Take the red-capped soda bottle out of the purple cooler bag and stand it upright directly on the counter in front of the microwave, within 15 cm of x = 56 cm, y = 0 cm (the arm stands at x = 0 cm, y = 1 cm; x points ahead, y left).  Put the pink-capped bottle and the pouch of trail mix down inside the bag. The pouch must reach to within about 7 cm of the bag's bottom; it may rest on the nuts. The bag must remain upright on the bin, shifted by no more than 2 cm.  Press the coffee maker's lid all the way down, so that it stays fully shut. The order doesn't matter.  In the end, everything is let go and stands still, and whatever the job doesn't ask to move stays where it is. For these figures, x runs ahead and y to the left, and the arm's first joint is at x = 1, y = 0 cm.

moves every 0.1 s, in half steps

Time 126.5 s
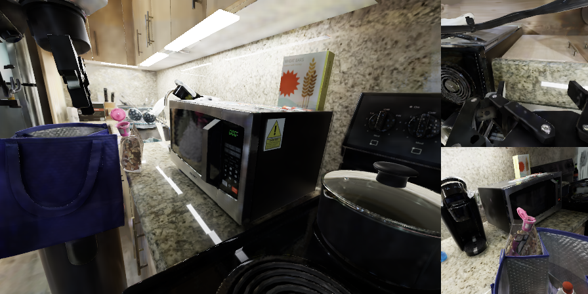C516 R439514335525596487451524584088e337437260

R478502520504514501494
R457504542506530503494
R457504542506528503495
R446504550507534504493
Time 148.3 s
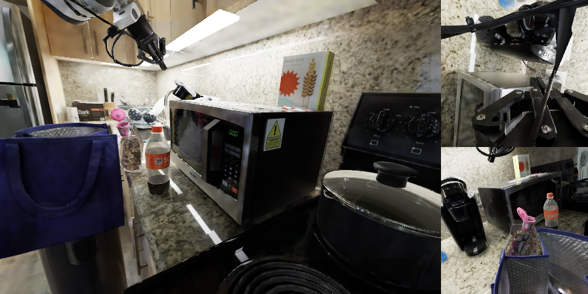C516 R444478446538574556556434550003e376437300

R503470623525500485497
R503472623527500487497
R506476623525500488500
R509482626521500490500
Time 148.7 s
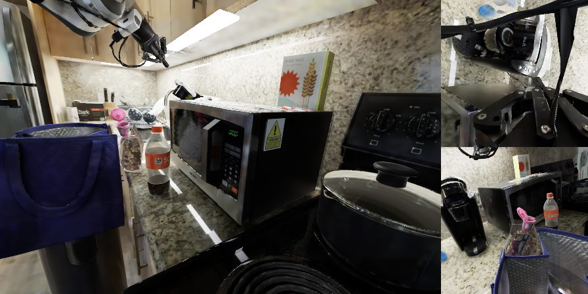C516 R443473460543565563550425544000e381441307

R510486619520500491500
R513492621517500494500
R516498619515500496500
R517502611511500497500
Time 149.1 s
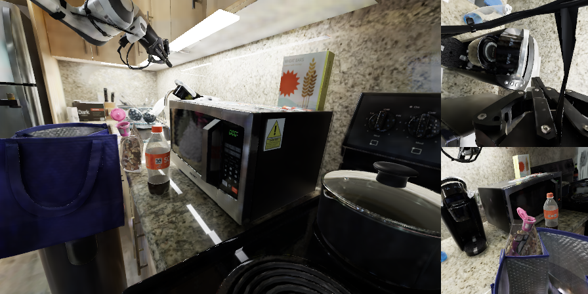C516 R443472473544560567546421540000e386447317

R515504587510502498500
R515506576507504498500
R515506565506504500500
R514506561
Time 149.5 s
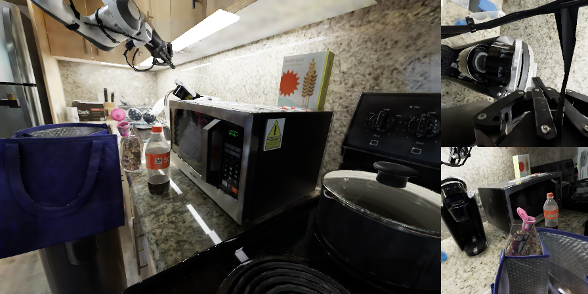C516 R444472481544559568546420539000e388453324

R511506555
R511508549
R512508545
R511508541
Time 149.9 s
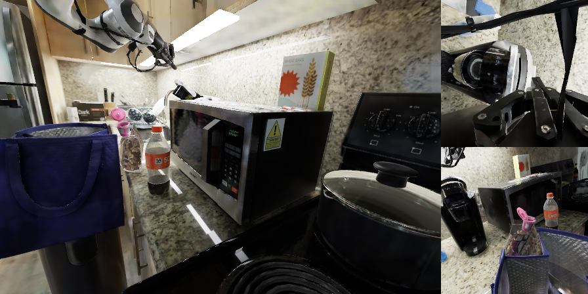C516 R445472486544559568548421538000e389459330

R512510539
R509510539
R509510534
R507510527
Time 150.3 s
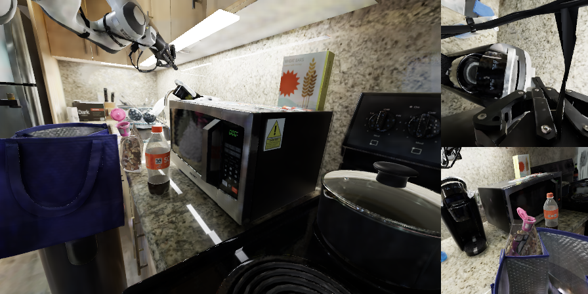C516 R445473489543559568548421538000e390463333

R507508521
R506508517
R506508514
R504508513
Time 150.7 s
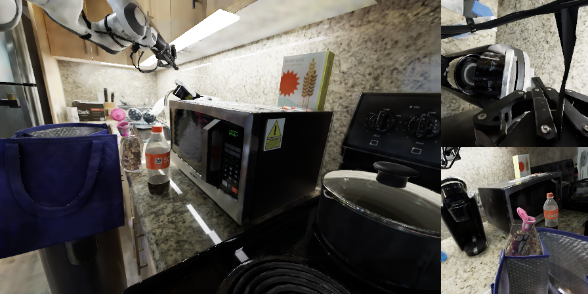C516 R446473490544558569547420537000e390465335

R503510511
R502508510
R501504504
hold
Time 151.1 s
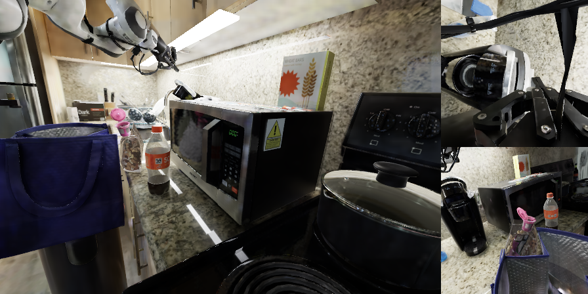C516 R446474492545558568546420538000e390467336

R501496499
R500496497
hold
hold
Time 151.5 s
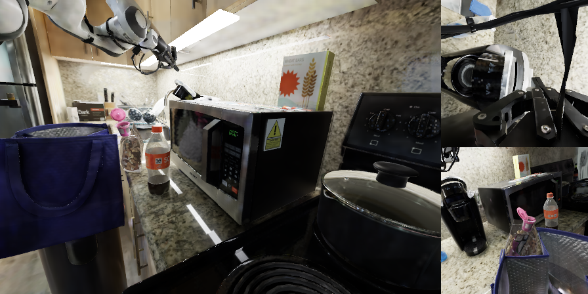C516 R446473492545557569546419537000e390467336

hold
hold
hold
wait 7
R494524497
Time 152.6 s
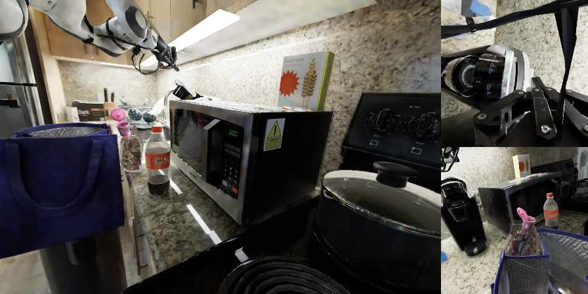C516 R446474492545557568547420537000e390467336

R490548496
R483562492
R477566486
R471564478
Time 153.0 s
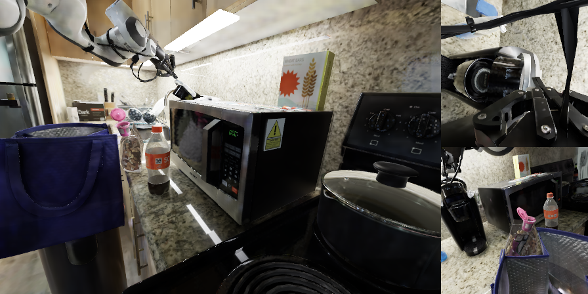C516 R444484492545558568547420537000e390465335

R464560471
R464560468
R464568465
R467574468
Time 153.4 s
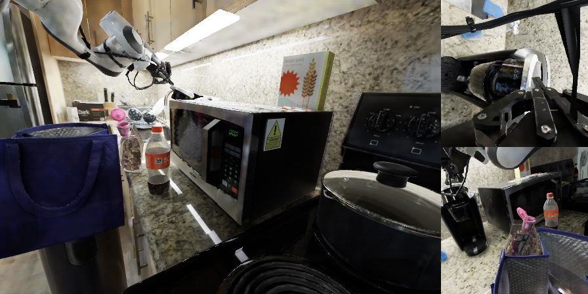C516 R439492490546557568546419536000e388461332

R471572472
R477558478
R483548483
R487538487e479488496
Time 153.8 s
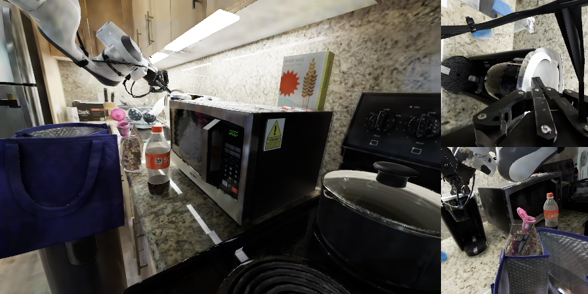C516 R437501488546558568547420537000e387459331

R490530490e477490500
R490522493
R489518495
R489522495
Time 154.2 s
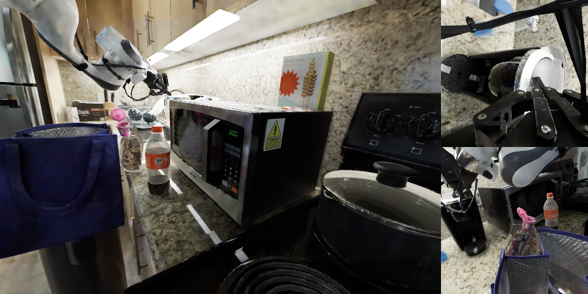C516 R437503487547557568546419536000e385459331

R489528495
R489534495
R489538495
R489538495e483500506
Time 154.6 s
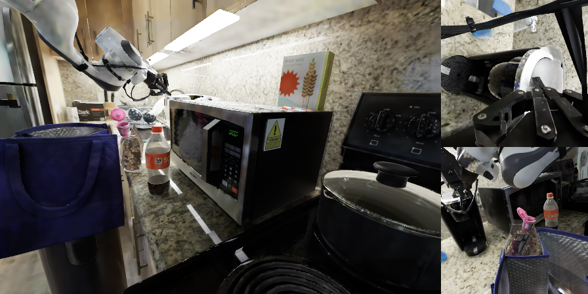C516 R437503487546556569546418535000e385458331

R489538495e483500506
R489538495
R489538495494498503500
R489538495494496503500
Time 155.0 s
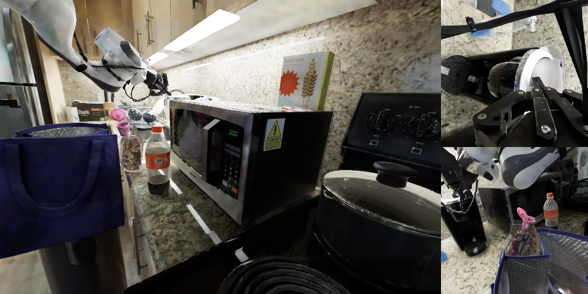C516 R437503487547555569545418535000e383458332

R489538495496496504500
R489538495496496504500
R489538495494496506500
R487538496494498506500
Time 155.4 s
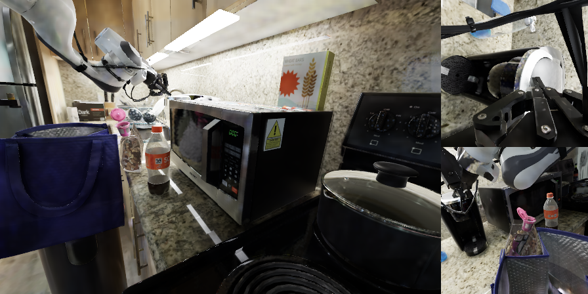C516 R437503487547555569545418534000e383458332

R489538495493498504500
R489538495494496503500
R489538495494496503500
R479502490490494504500
R469466486487490504500
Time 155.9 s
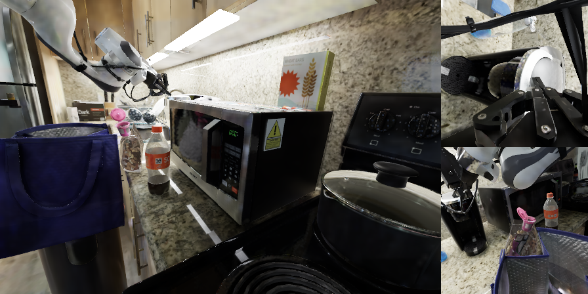C516 R437503487546556569546418535000e383458331

R460440478480486503500
R454416472480482500500
R453434460473474499514
R454464450467468499513
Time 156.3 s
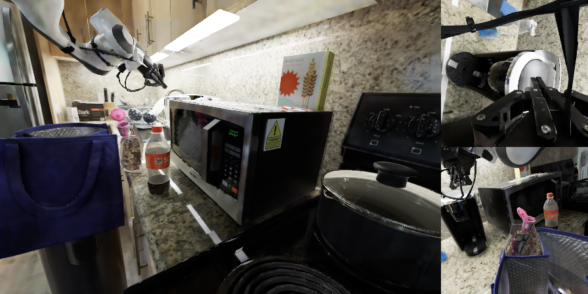C516 R432494483542563565544423546008e382453327

R455494443463462501520
R457510438460460501511
R455512437460458501520
R454508436460458501511
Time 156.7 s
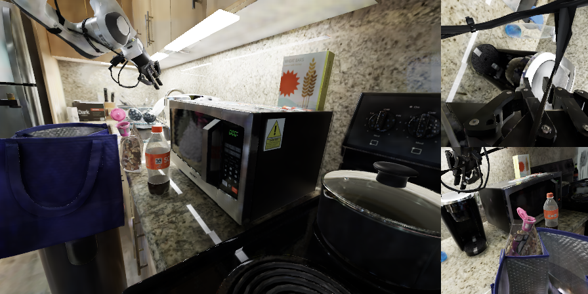C516 R428495476533574559536433565024e383450322

R452506437460458501521
R452504437460458501512
R454502438462458502520
R457500441462458502512
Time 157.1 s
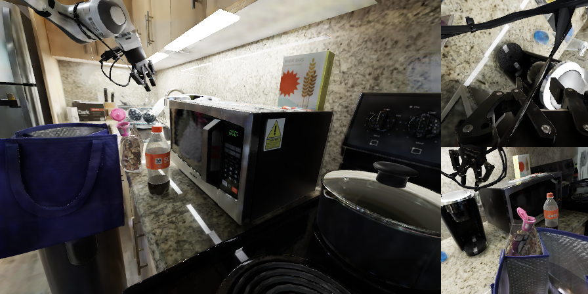C516 R421498464523587544522452585048e382447318

R458496445465458502510
R460494450466458503500
R460494453465456505500
R460494453465456505500
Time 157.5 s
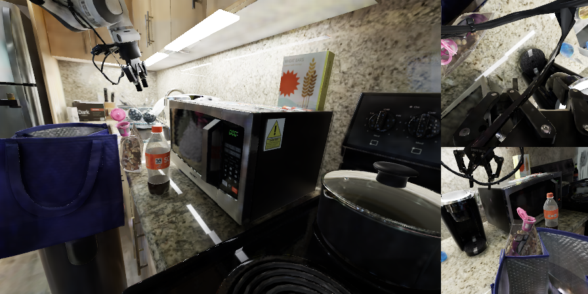C516 R417499455518594530508468594054e382446318

R461494457466456506500
R460498461466456509500
R460500464466456509500
R458504468466456509500
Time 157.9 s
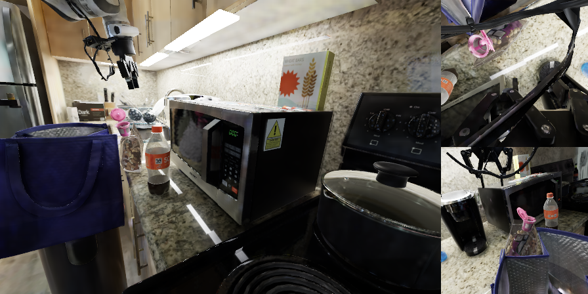C516 R411499443513599510490491599054e381447319

R460504472466458509500
R463504472465458508500
R467508474466458506500
R468512475469458506500
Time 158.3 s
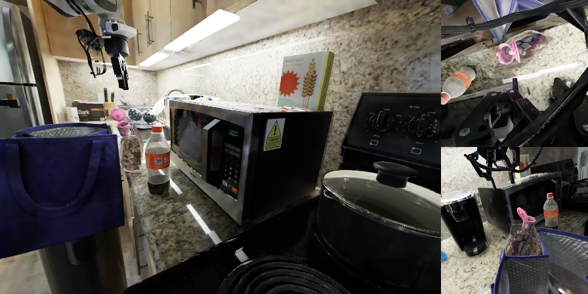C516 R406500434512599492473511596054e381449323

R473524479473462507500
R479528485479468507500
R484526493485474507500
R490526499489478506500
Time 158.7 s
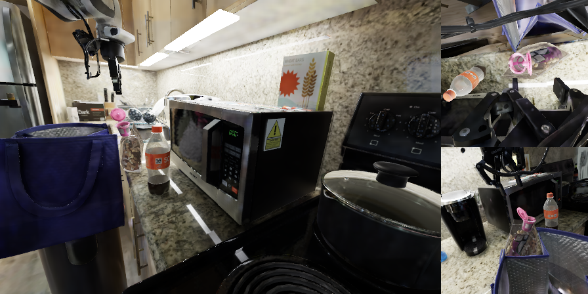C516 R403504429513597481463523590054e380451325

R490524502493482507500
R492524503494484506500
R492522503497486506500
R492520503497486506500
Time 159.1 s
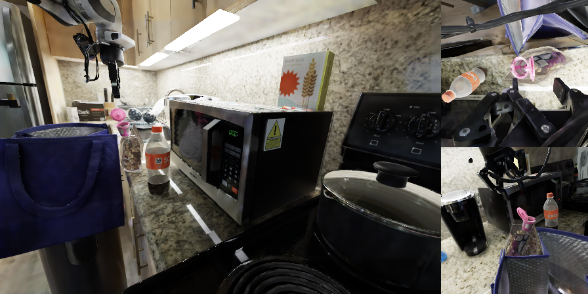C516 R402507428512597478460525588054e380452326

R493520504499486504500
R494518503499486504500
R494514506500486503500
R497508509501488504500
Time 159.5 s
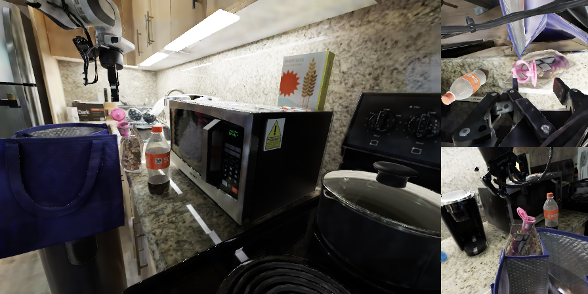C516 R402510426513596475458528587054e380452326

R497504511504488504500
R499500513504490504500
R499500513504490504500
R499500513504490504500
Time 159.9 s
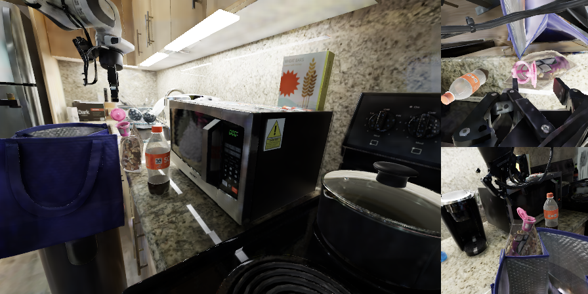C516 R401511426513596475457528586054e380452326

R499500513504492504500
R500500508503494503500
R500500506
hold
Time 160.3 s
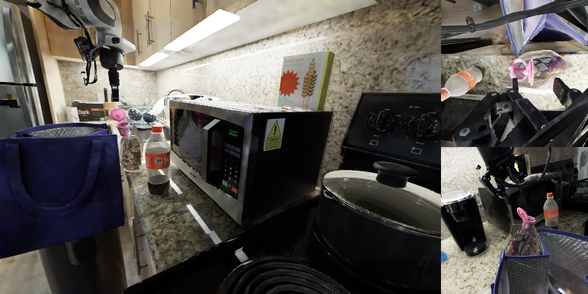C516 R402510427512597477454526585054e381452325

hold
hold
hold
R501516499
R504528499500504500500
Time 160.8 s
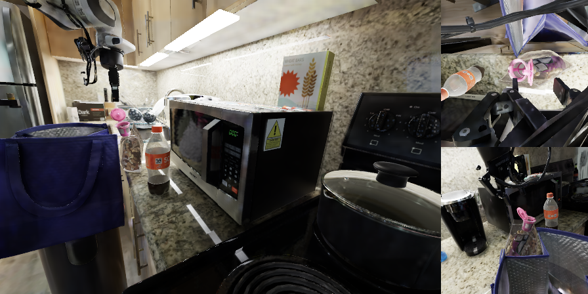C516 R402511428512597477454526585054e381452325

R504526499
R504528496
R503526494
R500524494
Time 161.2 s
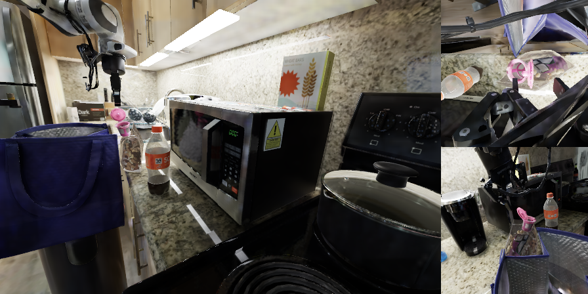C516 R403516428512597477453526584054e381452325

R498516493
R497512492
R497512492
R498512490
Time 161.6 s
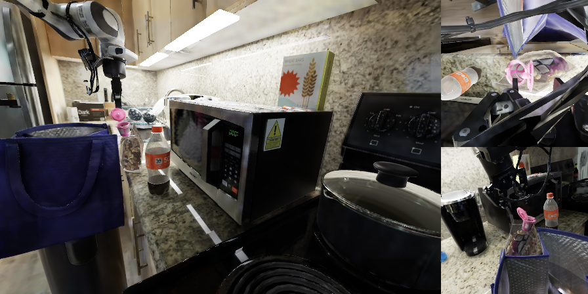C516 R403519428512596477453526584054e382452325

R498512487
R498510487
R497502489501506499500
R496498490501506499500
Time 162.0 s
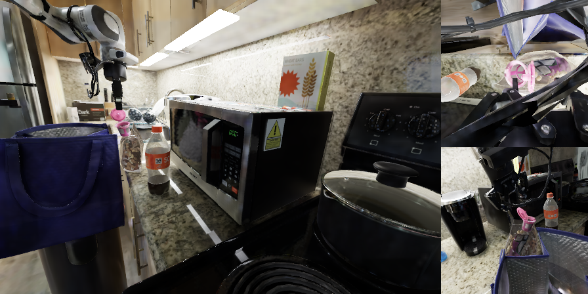C516 R404521427512596477453526584054e382451324

R494494492501506499500
R494492492501506499500
R494492492501506501500
R494492492501506501500
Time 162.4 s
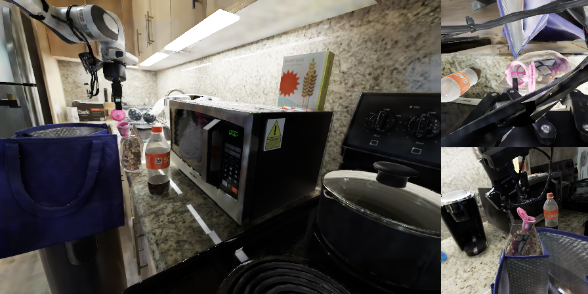C516 R403521427512596477453526584054e382451324

R494494494
R496496496
R497498497
hold
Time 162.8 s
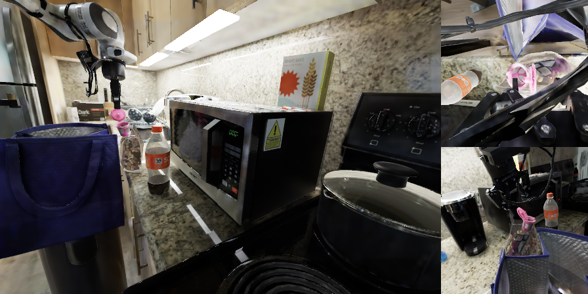C516 R403520426511597477455526585054e382450323

hold
hold
R501502501500500500460
R501500501500500500460
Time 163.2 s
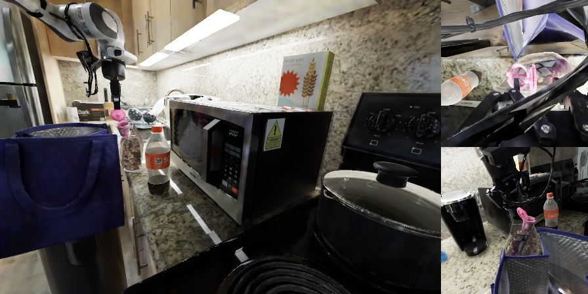C516 R403520426511597477455526586046e382450323

R501500501500500500460
R499500501500500500460
R499500501500500500470
R499500501500500500480
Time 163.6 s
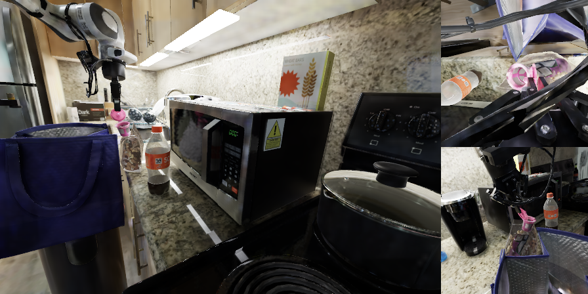C516 R403520426511597477455526586011e382450323

R499500501500500500490
hold
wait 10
R499470504
R497440506
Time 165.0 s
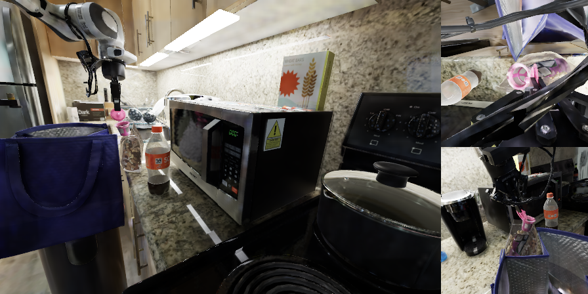C516 R403519426511597477455525586004e381450323

R487414504504510501497
R476398502506518503497
R460408498510530507497
R449424495514538508497
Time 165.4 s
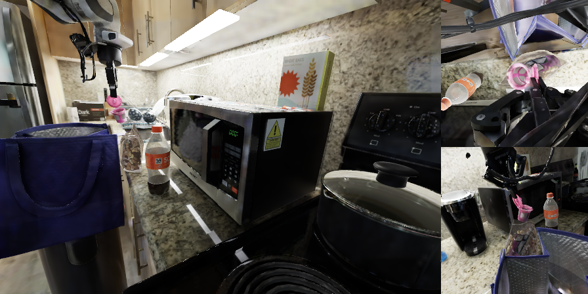C516 R398506428508598482464519591004e380449322

R438454492516544510497
R431476491516548510497
R428496488517548508497
R428506486517548508497
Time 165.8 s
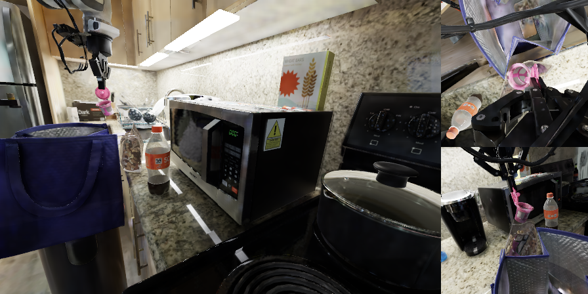C516 R387501430498600491485508599004e376445317

R428510480518548507497
R429508476517550505497
R427508474517550505497
R427508474517550505497
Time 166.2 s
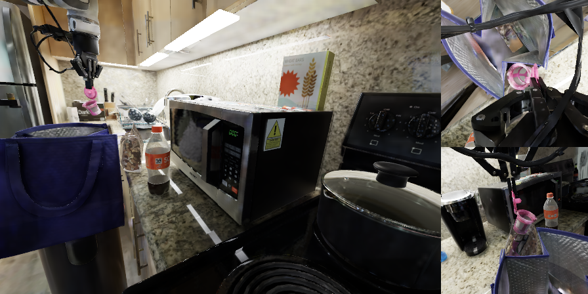C516 R375501430492600503510498599004e371439308

R427508474520550505497
R425510474520550505497
R429522476518546504497
R436534477516542504497
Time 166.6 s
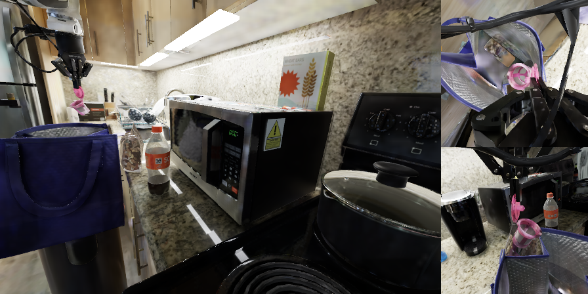C516 R363502430490598516535489593004e365435299

R456562479511532500497
R474584483507524498497
R488582486504516499497
R496586490503510497497
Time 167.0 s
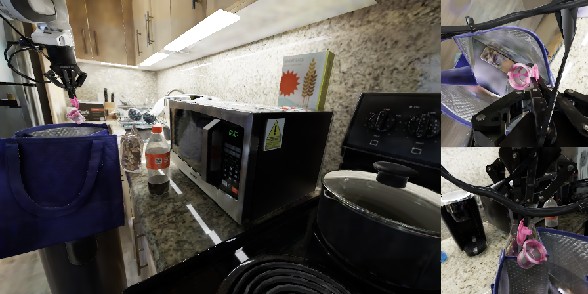C516 R360510429491597521546485588004e362434295

R498588493501506496497
R497584494
R496590496496500493497
R496596499494496492497
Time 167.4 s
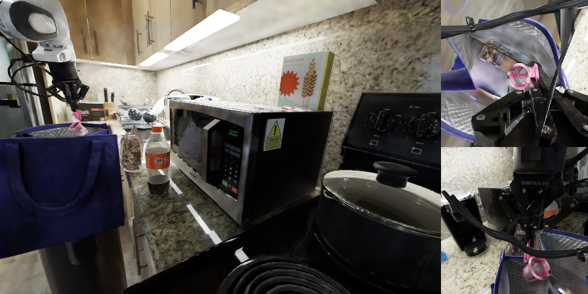C516 R361524427493597521549485586004e362434296

R494592503494496492497
R493596504493494493497
R493600504493496493497
R493592504494496494497
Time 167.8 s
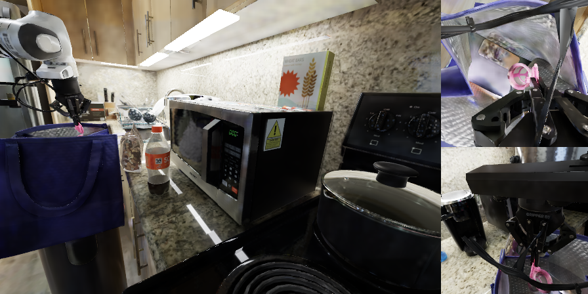C516 R362537426496598518549486586004e365436301

R493596502494496494497
R494596497493496496497
R494590497493496496497
R496592496491496494497
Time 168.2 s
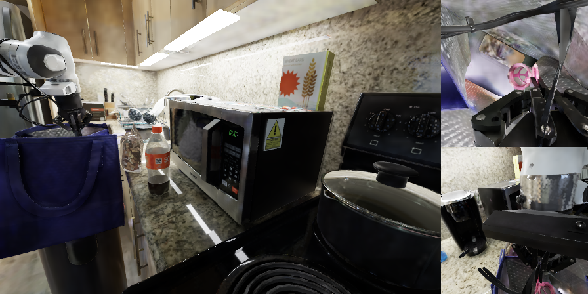C516 R362551425498599515548488587004e368438306

R496596493490498496497
R496590493490498496497
R494594492489498497497
R494596489489498497497
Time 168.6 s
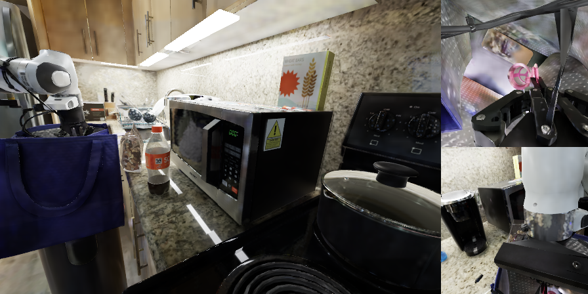C516 R363563422499600509549492587004e371441312

R494590489489498497497
R493592485489500497497
R493594482487500499497
R493586482487500499497
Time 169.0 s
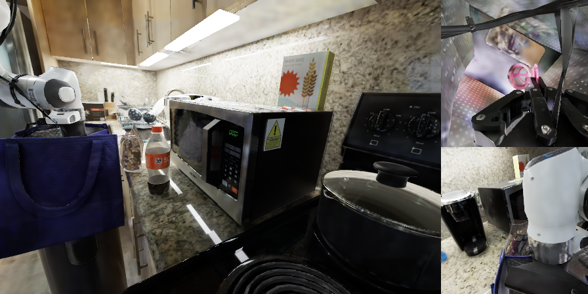C516 R364576418500600502551498586004e374445318

R491588478484500499497
R493590476484500499497
R490584479484500499497
R490578482484500499497
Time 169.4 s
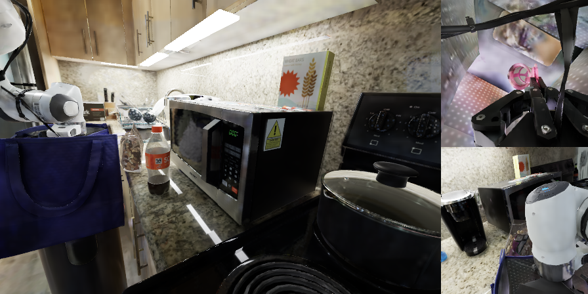C516 R364588412500600494553505585004e376449324

R491568486484500499497
R491560489486500500497
R491546494487498499497
R493538496489498497497
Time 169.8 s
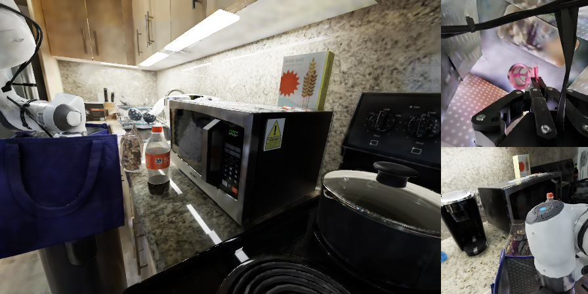C516 R364596409498599489555510583004e377453328

R494532497489498497497
R494528497489498497497
R494528497490496499497
R494526497491496497497
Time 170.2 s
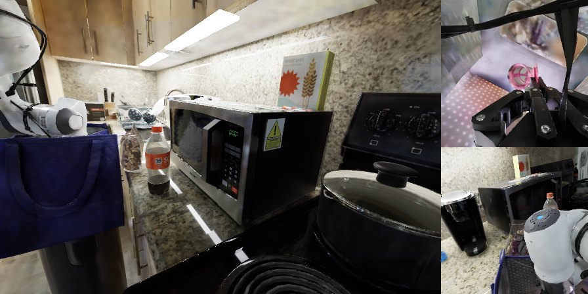C516 R363599408498599486556513582004e378455330

R494526497491496497497
R494524497491496497497
R494518500491496497497
R494512503493496499497
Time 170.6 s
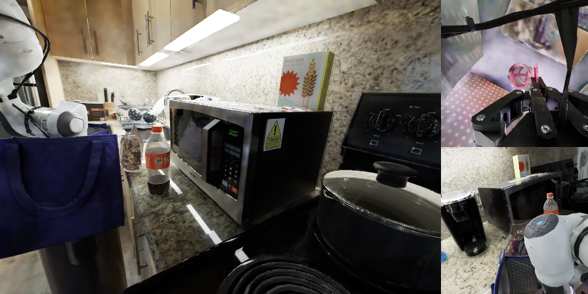C516 R363602406498599484557515581004e378456331

R494508506494494497497
R494506506496494499497
R494506506496494499497
R494506506496494499497
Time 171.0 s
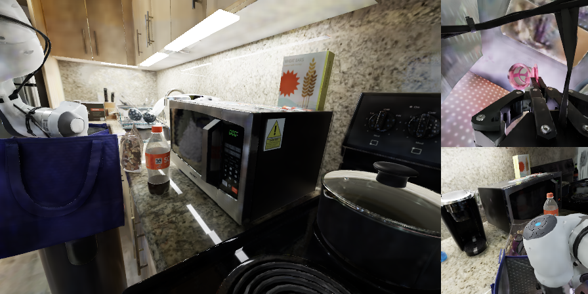C516 R364602406498599483556515581004e378457332

R493506504496496499497
R493506504
R494504503
R496500501
